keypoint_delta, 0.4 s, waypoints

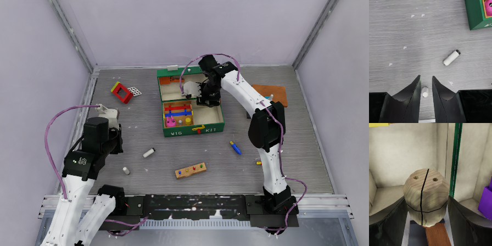R 93 827 590, -28 94 18, -8 -21 98, 51. L -263 746 357, 4 67 74, 100 0 -6, 14. Camera 955, -2 87 50, 100 2 0

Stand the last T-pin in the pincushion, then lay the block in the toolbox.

R496500496497492531502511452 L501500506500495503509495504
